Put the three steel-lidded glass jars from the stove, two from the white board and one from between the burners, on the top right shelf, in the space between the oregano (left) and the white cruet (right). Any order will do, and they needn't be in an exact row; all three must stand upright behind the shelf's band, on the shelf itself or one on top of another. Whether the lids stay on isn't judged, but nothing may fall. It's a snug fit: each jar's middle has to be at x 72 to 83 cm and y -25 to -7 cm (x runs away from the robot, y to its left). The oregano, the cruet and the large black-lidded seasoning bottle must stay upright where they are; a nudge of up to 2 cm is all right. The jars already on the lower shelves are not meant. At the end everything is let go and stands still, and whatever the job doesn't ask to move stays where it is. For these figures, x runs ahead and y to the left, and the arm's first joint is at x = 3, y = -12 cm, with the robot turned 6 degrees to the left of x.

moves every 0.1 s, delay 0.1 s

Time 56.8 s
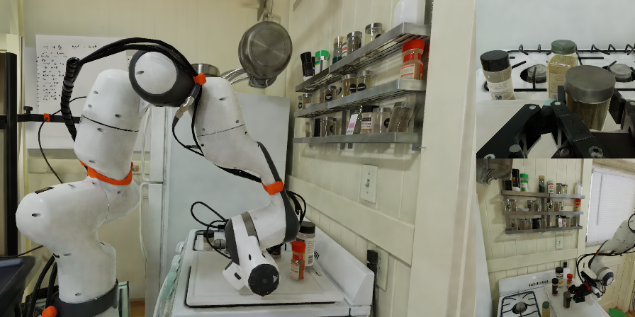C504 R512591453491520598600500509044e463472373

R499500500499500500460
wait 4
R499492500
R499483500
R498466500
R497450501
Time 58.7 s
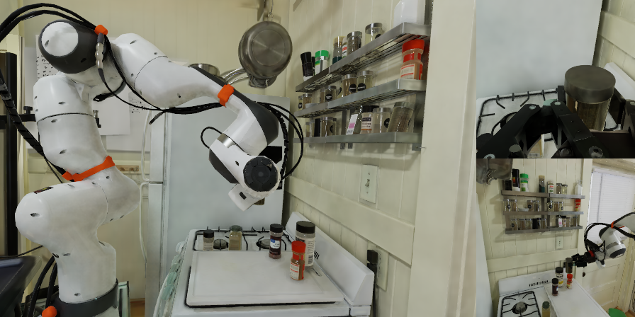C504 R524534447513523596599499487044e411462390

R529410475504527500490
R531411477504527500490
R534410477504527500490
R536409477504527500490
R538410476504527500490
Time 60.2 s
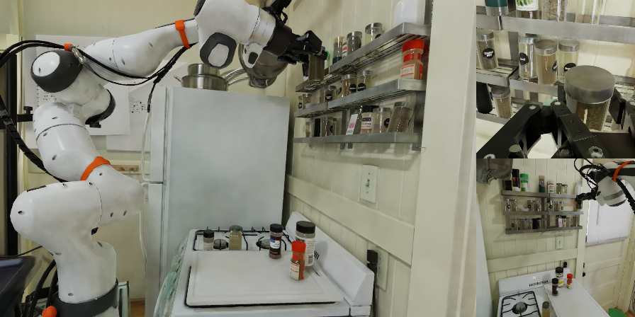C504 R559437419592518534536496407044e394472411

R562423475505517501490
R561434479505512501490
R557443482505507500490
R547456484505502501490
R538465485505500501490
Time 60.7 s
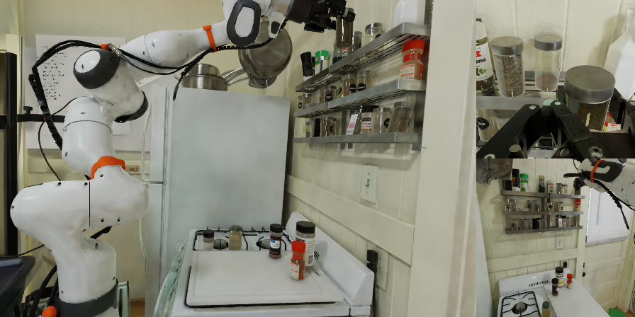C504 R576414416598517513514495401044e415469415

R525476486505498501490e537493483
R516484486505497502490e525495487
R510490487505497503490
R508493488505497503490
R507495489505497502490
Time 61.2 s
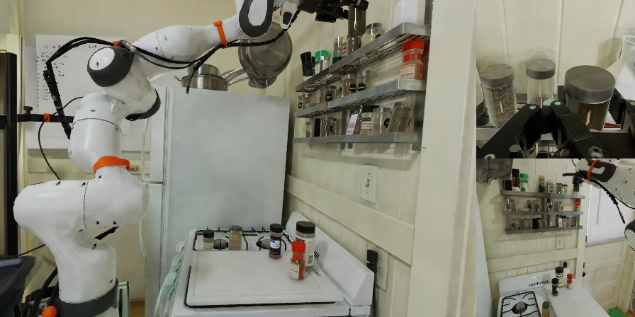C504 R582407415598516512513496401044e425467412

R507497488504498502490
R506497488503498502490
R505498492502498501490
R502498497
hold
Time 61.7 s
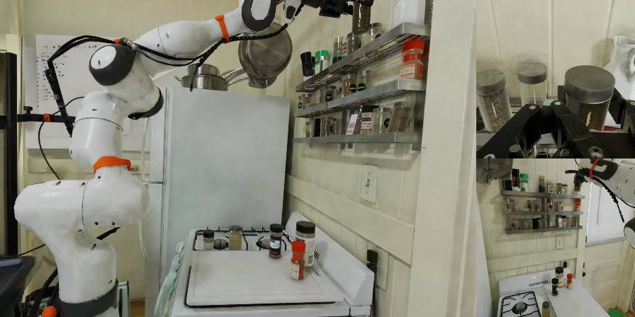C504 R583406411597517514514500401044e427467411

R500501503
R499502503
R499502501
hold
R499501499
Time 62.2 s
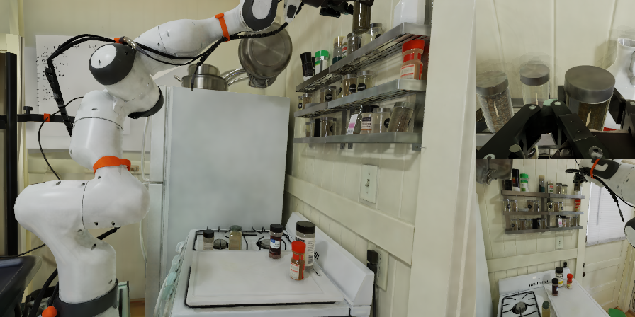C504 R584406412597517516516500401044e427467410

R499501499
R499501499
R499501499
R499501499
R499501499
R499501499
R499501498
R499502498
R500501498
R500501500
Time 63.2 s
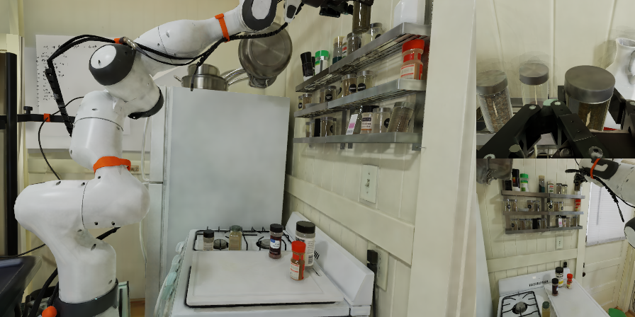C504 R583406412597517515515499401044e427467410

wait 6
R508499501
R516498502
R525497503
R531495503e536503495
R533491501e540505494
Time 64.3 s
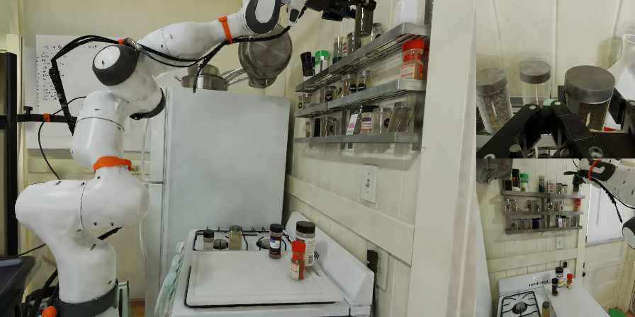C504 R588409414597518515515499401044e431467411

R532488501
R529489502
R525491504
R516495504e523507500
R509498503e514506504
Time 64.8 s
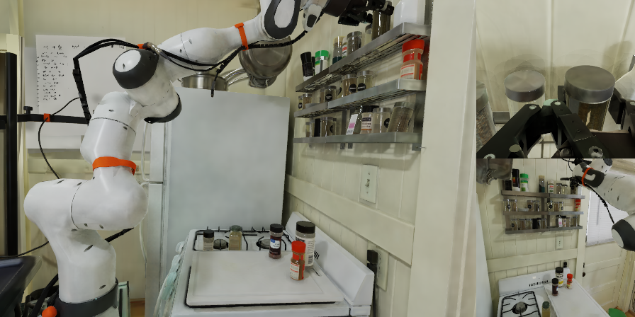C504 R599411414597518514514499401044e441469411

R503501502
R501505503
R501504500
R500505499
R499505499
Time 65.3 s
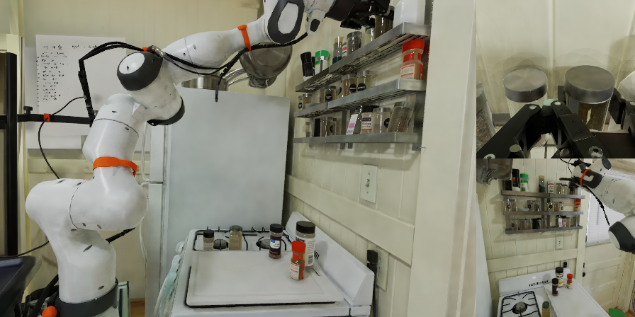C504 R601413415597518515515501401044e443471412

R498505499e498505510
R498504499e498505511
R499505499
R499507500
R499504500
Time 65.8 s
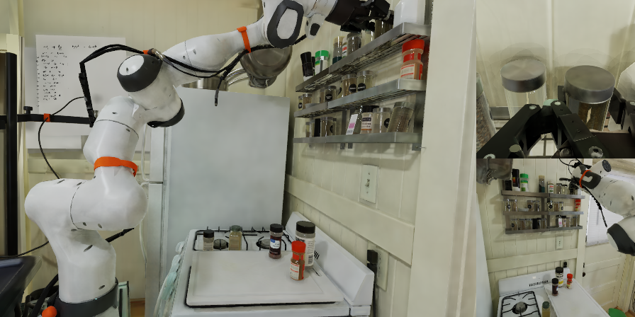C504 R601416415597517515516501401044e442471414

R499504499
R500504499
R501504499
R501504499
R501503499
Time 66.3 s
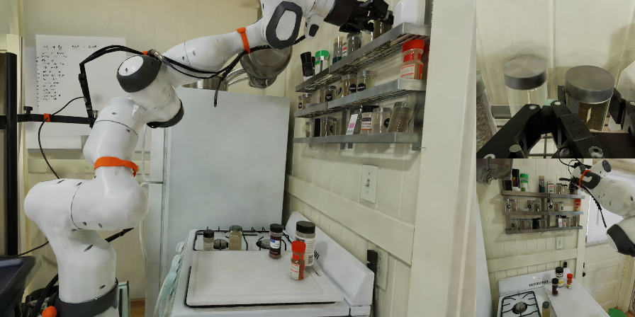C504 R600416415597517515516500401044e441472415

R501503499
R501503499
R501503499500501501514
R502503499500501501508
R502503499500500501508
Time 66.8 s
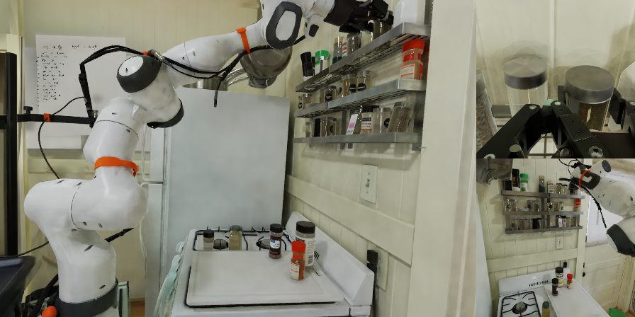C504 R600416415597517515515500401047e441472415

R501501499
R499496501
R499494502
R499494502
R499494502
R499495501
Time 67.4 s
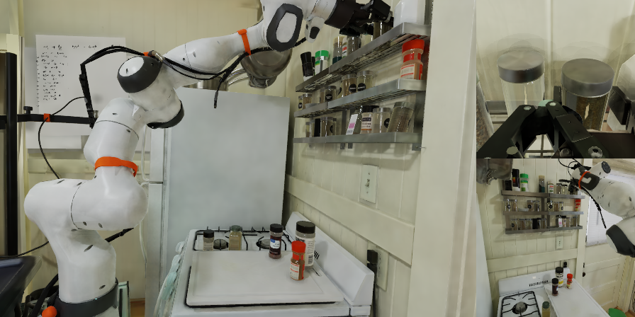C504 R601417414597518515515500401051e441472416

R499496500
R500497499
hold
R494499499
R488500499
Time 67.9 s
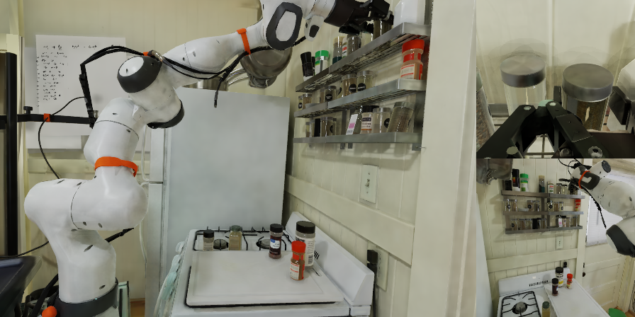C504 R600416414597517514515499401051e440472416

R480500499
R473502498
R463505497
R455507495
R453509494e454505518
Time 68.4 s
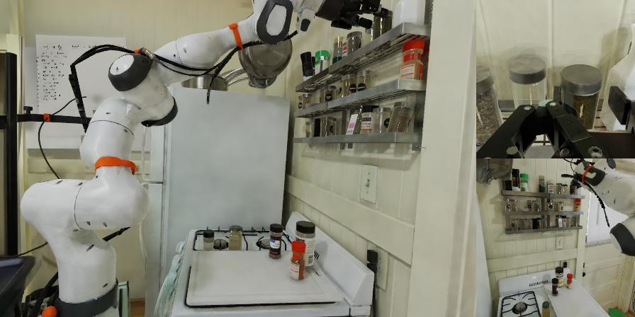C504 R591413413597517516516500401051e433471417

R453510493e456508521
R461511494
R469512494499503501500
R480513496499503501500
R488514496
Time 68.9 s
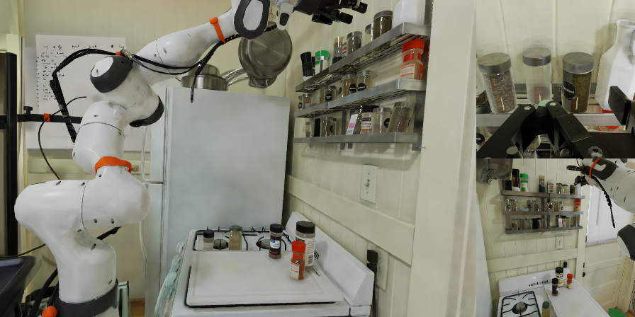C504 R578412412597517516517501401051e423471420

R493513497
R495512497
R496510497
R496509497
R496508498
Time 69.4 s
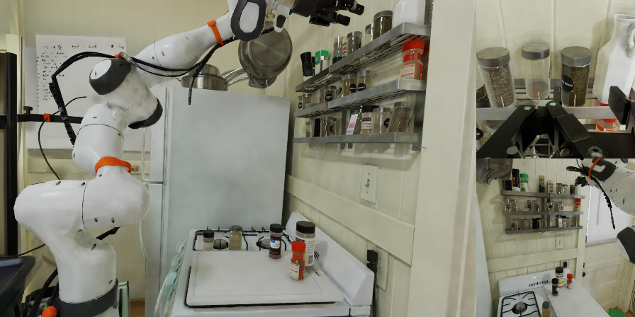C504 R577413411597517515515500401051e421472422

R497506500
R498503501
hold
hold
hold
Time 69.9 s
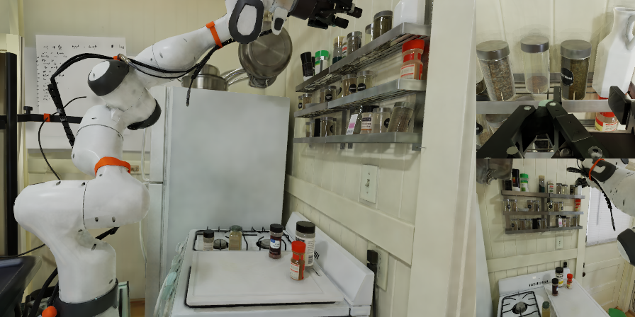C504 R576415411597518515515500401051e420473423

hold
hold
hold
hold
hold
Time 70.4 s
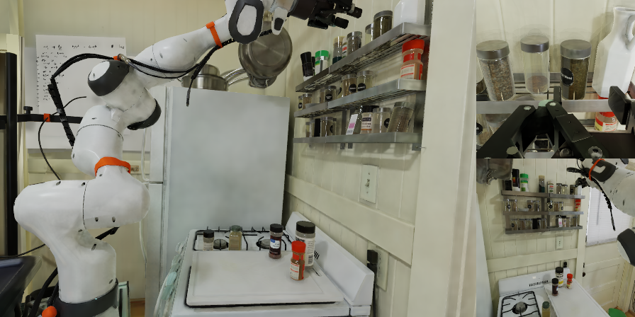C504 R576415411597518515515500401051e420473423

hold
hold
hold
hold
hold
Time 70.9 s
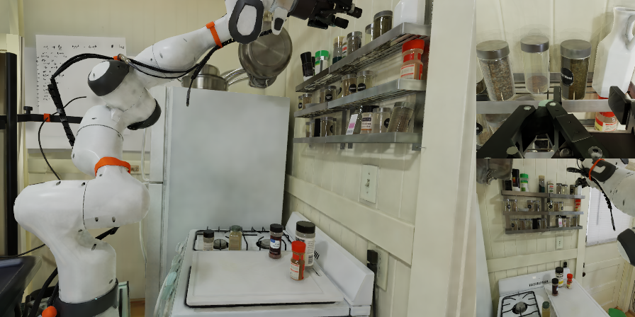C504 R576415411597518515515500401051e420473423

hold
hold
hold
hold
hold
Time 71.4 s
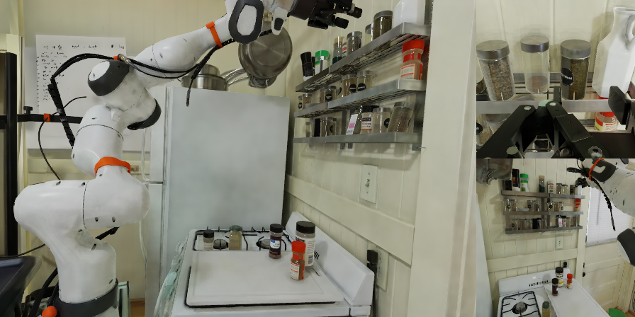C504 R576415411597518515515500401051e420473423

done
